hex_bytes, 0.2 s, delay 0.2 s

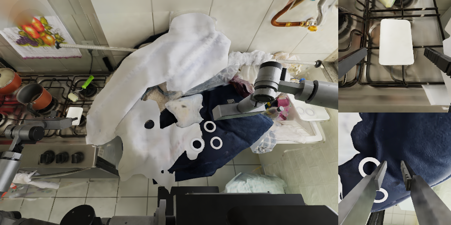R 251 650 320, 0 96 27, 99 -4 12, 24. L -559 792 382, -2 82 57, 100 3 0, 92. Camera 893, 0 88 47, 100 0 0

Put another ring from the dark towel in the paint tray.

7EE8098097F8804806BDA800800800800800800006
